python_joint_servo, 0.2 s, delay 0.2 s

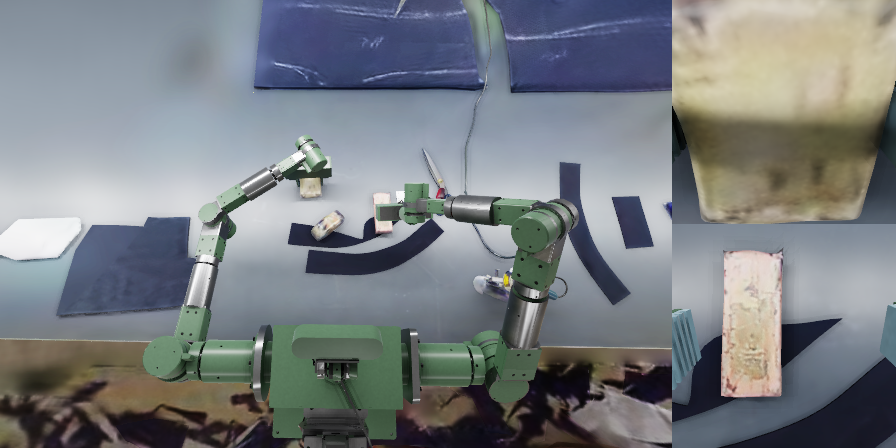R joints 43 92 -50 -104 103 38 87, 456 -187 135, 42 0 -91, 6 -100 3, 86. L joints 10 94 -13 -55 -74 96 -61, 588 101 19, -1 0 -100, 8 -100 -1, 75. Camera 47 1 1308, 29 0 -96, 1 -100 0
right.servo_j([0.757, 1.608, -0.872, -1.815, 1.789, 0.660, 1.520])
right.gripper.move(0.086)
left.servo_j([0.182, 1.637, -0.232, -0.964, -1.285, 1.667, -1.073])
left.gripper.move(0.075)

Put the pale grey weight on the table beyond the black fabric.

right.servo_j([0.546, 1.662, -0.877, -1.615, 1.830, 0.671, 1.447])
left.servo_j([0.191, 1.629, -0.233, -0.975, -1.281, 1.659, -1.067])
left.gripper.move(0.035)
